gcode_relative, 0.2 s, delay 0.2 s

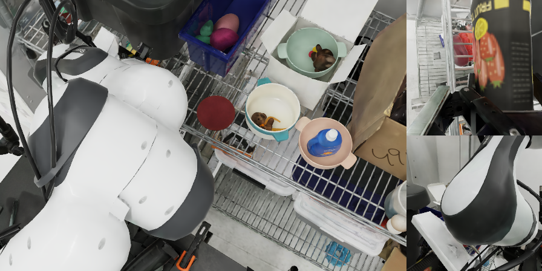R 576 234 69, 40 43 -81, 90 0 44, 67. Camera 183 -235 1110, 31 21 -93, 56 -83 0

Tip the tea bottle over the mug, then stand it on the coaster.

G91 G1 X-5.7 Y-18.9 Z7.4 A-0.5 B1.1 C0.5 S27.0
